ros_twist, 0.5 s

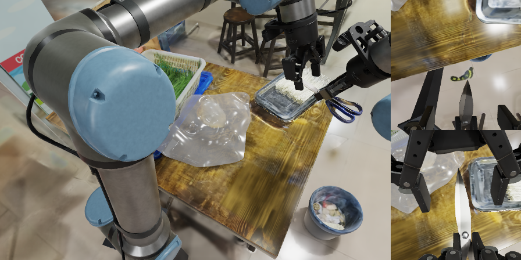R 417 -106 985, 24 44 -86, 82 -58 -6, 17. L 441 -65 1004, -21 -32 -92, 85 -53 -1, 72. Camera -112 13 1472, 55 30 -78, 31 -94 -15

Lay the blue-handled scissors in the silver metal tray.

right_twist: {linear: {x: 0.000, y: 0.000, z: 0.000}, angular: {x: 0.00, y: 0.00, z: 0.00}}
right_gripper: {position: 0.000}
left_twist: {linear: {x: -0.005, y: -0.008, z: -0.010}, angular: {x: -0.01, y: 0.00, z: 0.00}}
left_gripper: {position: 0.056}
